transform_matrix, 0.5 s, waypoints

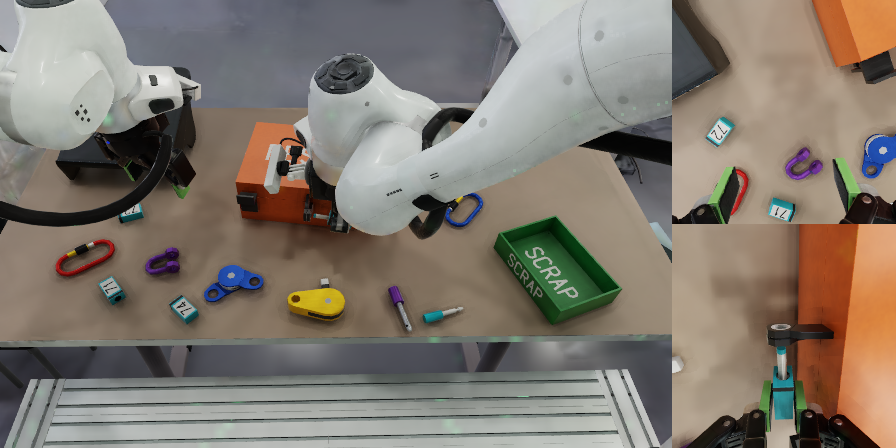R 454 -25 56, 21 -3 -98, 97 -14 21, 17. L 465 272 131, 17 -7 -98, -43 -90 -1, 80. Camera -135 12 713, 66 -3 -75, -2 -100 2
right matrix: 0.142 0.967 0.211 0.454 0.990 -0.138 -0.032 -0.025 -0.001 0.213 -0.977 0.056; gripper: 0.017
left matrix: 0.888 -0.428 0.167 0.465 -0.423 -0.904 -0.068 0.272 0.180 -0.010 -0.984 0.131; gripper: 0.080

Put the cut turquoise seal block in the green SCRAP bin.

right matrix: 0.145 0.968 0.205 0.415 0.989 -0.141 -0.035 -0.033 -0.005 0.208 -0.978 0.102; gripper: 0.000
left matrix: 0.959 -0.283 -0.029 0.476 -0.283 -0.959 -0.018 0.203 -0.023 0.026 -0.999 0.121; gripper: 0.060
